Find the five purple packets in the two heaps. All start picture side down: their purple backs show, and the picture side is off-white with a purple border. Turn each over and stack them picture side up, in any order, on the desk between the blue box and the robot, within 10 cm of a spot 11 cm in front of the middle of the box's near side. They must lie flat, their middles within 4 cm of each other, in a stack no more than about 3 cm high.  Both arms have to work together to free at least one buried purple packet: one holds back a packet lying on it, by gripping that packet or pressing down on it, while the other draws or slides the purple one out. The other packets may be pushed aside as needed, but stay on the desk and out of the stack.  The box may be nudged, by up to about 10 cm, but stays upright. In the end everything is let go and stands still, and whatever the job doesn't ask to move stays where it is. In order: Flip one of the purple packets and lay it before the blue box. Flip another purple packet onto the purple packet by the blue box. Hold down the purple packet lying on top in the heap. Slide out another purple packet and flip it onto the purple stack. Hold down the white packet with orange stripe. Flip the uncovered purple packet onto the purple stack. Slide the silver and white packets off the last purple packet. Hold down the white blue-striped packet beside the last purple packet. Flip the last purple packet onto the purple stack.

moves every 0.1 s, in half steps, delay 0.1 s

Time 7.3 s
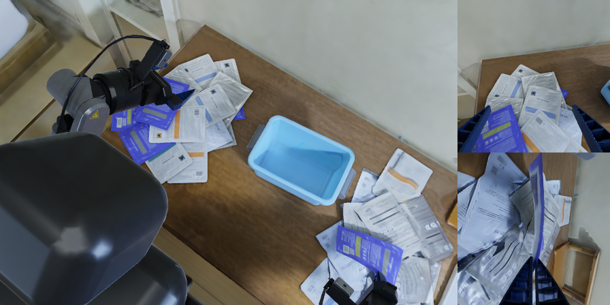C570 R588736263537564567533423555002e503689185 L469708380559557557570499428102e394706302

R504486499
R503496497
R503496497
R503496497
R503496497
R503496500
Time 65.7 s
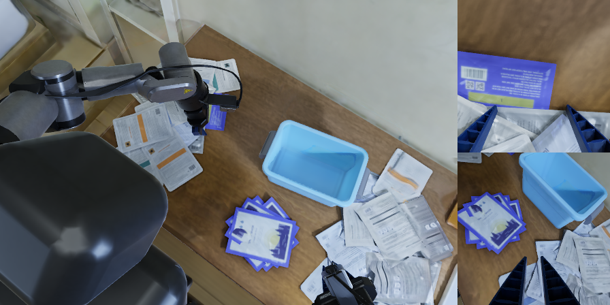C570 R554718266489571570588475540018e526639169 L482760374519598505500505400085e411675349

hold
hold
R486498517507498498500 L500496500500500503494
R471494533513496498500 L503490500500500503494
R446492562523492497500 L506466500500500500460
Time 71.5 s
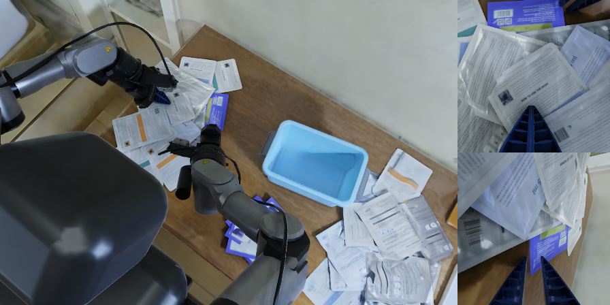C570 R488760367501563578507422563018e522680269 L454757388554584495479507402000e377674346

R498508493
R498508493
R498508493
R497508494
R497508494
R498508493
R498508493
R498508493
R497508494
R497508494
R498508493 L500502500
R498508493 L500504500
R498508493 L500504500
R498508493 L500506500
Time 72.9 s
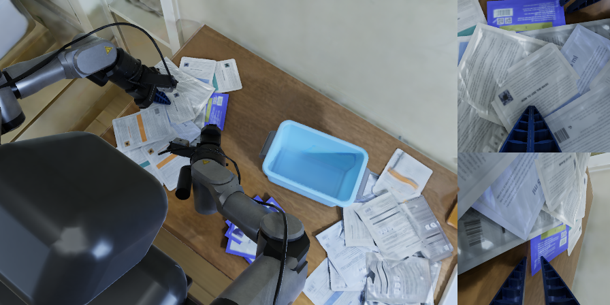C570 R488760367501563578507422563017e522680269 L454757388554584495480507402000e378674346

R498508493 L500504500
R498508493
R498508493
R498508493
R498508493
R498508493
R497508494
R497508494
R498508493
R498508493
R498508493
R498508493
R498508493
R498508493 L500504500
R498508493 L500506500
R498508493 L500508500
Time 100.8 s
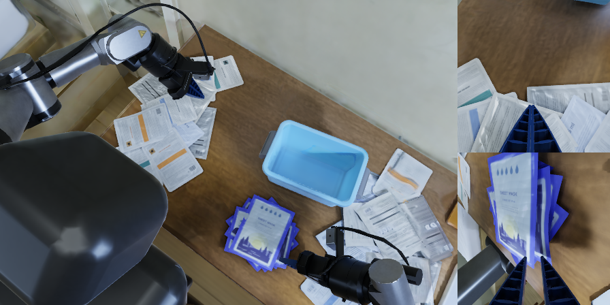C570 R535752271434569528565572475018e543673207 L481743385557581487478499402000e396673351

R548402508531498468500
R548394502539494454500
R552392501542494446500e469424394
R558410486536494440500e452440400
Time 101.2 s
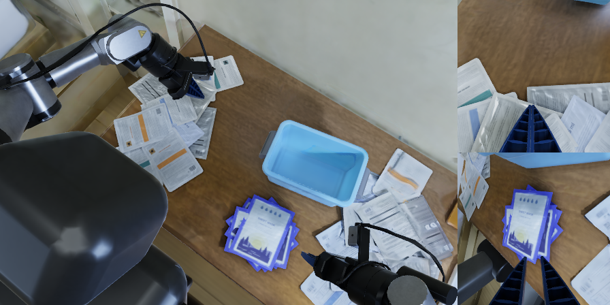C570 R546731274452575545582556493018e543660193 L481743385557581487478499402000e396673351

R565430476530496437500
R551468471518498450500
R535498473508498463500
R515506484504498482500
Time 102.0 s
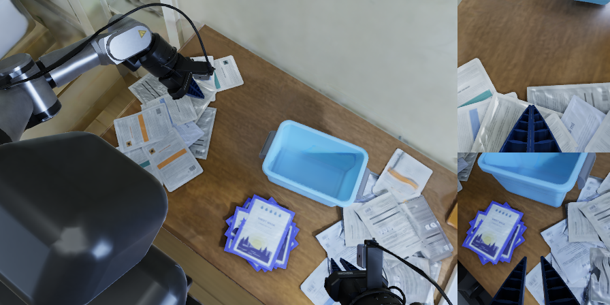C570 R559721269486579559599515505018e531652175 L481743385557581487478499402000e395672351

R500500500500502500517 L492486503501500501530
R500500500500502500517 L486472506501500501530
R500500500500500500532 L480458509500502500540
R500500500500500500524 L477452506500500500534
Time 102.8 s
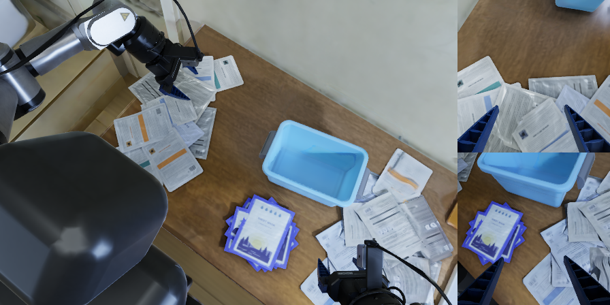C570 R559721269486579560599515504083e531652175 L474729387556582487478499403088e388666353

R500500500500500500513 L492478503500500500508
L497494500
hold
hold
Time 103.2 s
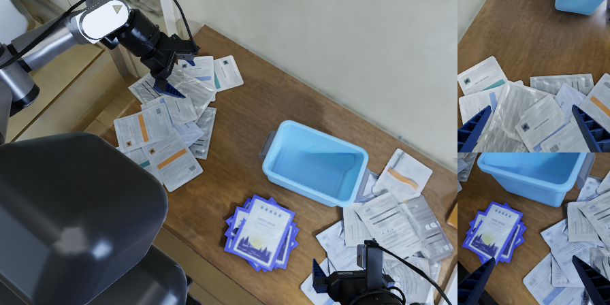C570 R559721269486579560599515504100e531652175 L472725388556582487478500402101e386664354

hold
hold
hold
hold
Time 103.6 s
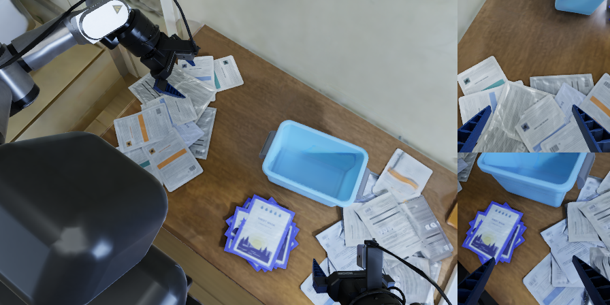C570 R559721269486579560599515504100e531652175 L472725388556582487478500402101e386664354

hold
hold
hold
hold
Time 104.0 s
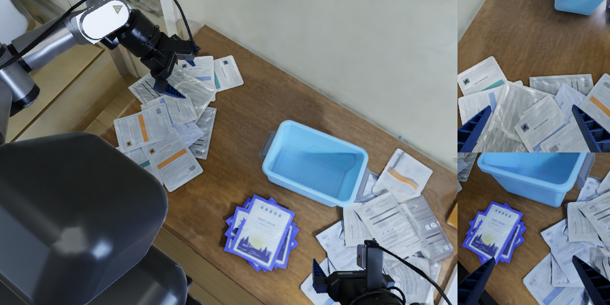C570 R559721269486579560599515504100e531652175 L472726388556582487478500402101e386664354

hold
hold
hold
hold
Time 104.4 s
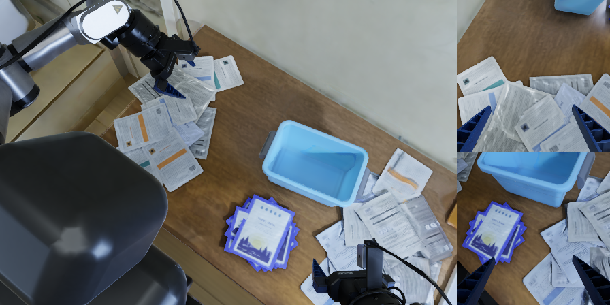C570 R559721269486579560599515504100e531652175 L472726388556582487478500402101e386664354

done
